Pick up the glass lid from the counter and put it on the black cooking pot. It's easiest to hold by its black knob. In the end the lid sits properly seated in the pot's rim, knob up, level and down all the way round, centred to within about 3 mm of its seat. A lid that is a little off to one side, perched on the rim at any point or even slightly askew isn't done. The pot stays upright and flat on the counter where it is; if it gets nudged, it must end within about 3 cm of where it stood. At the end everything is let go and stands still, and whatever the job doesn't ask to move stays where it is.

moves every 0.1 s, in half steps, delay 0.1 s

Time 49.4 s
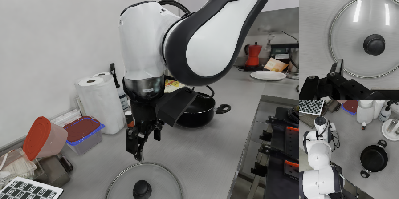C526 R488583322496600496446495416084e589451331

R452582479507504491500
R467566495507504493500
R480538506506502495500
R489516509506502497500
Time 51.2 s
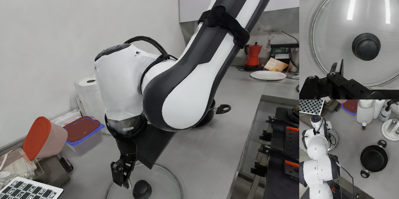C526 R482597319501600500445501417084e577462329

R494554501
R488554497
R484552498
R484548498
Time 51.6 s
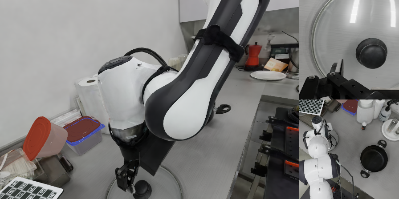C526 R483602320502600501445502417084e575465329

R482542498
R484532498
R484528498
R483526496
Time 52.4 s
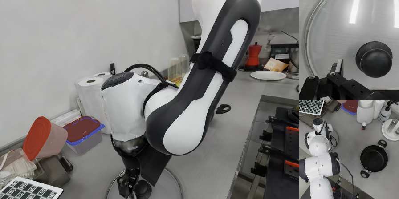C526 R483609320502600501445502417084e572469328

R488516497
R488510497
R488508497
R490508497
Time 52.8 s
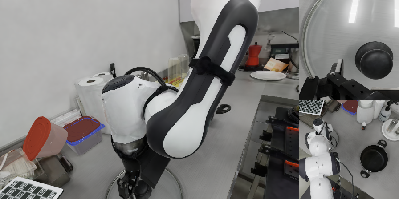C526 R482610320501600500445501417084e571470328

R494508499
R498506498
hold
hold
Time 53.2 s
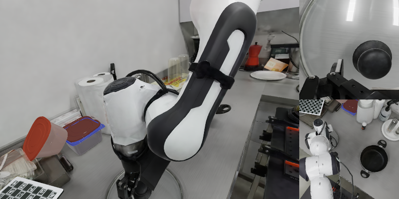C526 R481612319500600500445500417084e570471328

hold
hold
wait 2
R502498502500500500460
R502498502500500500460
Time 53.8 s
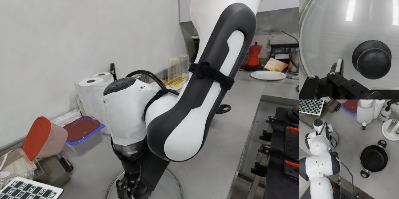C526 R481612319500600500445500417076e570471328

R502498500500500500460
R502498500500500500460
R502498500500500500460
R502498500500500500460
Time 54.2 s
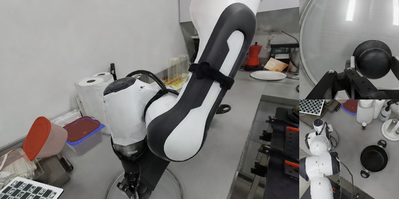C526 R481612319500600500445500417047e570471328

R502498500500500500460
R502498500500500500460
R502498500500500500460
hold
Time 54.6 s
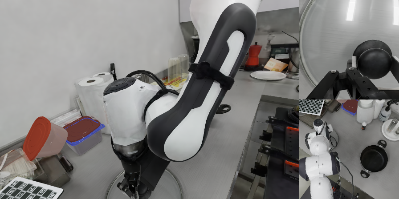C526 R480611319499600500445500417047e571469328

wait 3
R502480500
R502462500
R502420500498500498490
R504378502
R516342517
R531320527
R556330555493500495490
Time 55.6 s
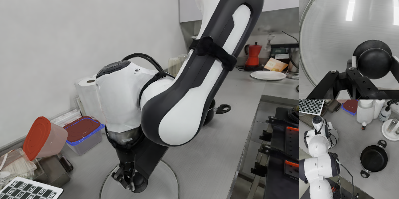C526 R479597322499600502444501417047e576463329

R576348579493498495490
R592384604491498495490
R602412617491496495490
R606438622491496495490
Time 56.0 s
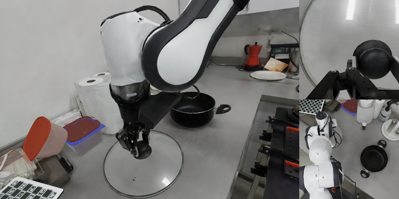C526 R489579339501600500443501418047e589451334

R606452622493496495490
R602464621494496497490
R598470619494496499490
R594472617492496501490
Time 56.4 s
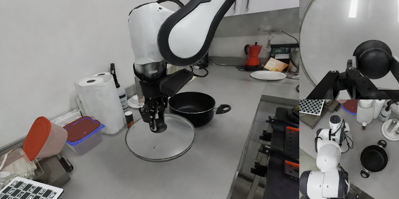C526 R504577360504600499443502418047e597445339

R588474618492496501490
R584474620492496503490
R580476621494496505490
R578476621494496505490
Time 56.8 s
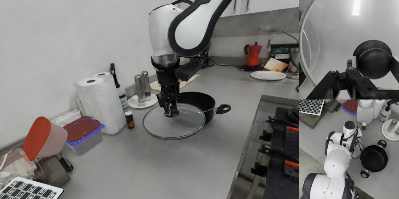C526 R516577378506600498443502418047e602443343

R576476621494494505490
R574476621494494505490
R574478623494496505490
R572478622494496505490
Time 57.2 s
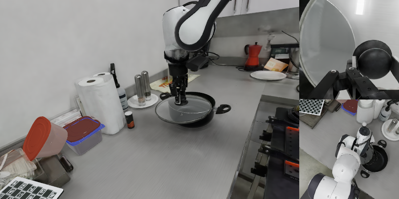C526 R529577398507600497443501418047e606442348

R572478622494496505490
R561478609494496505490
R548478598496496504490
R527478576496494504490
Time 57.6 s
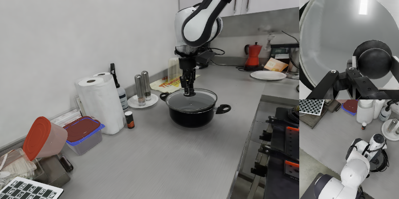C526 R542577416506600497442501418047e609442352

R512482559496494504490
R495484535494494505490
R486486519494496503490
R481488510494496503490
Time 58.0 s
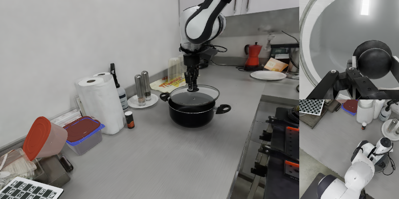C526 R546576422506600497443501418047e610443354

R481488508494496503490
R481486508494496503490
R480486506494496503490
R483486508
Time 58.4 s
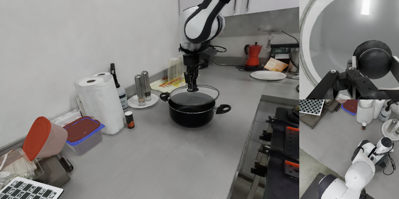C526 R545575423505600496444499417047e610443354

R488492505
R494498503
hold
R504504500
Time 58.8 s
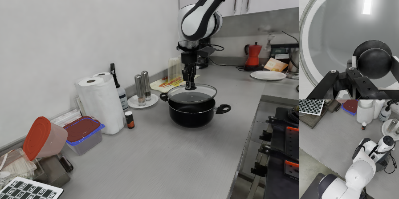C526 R543574423505600495445498417047e609443355

R504502500
hold
hold
hold
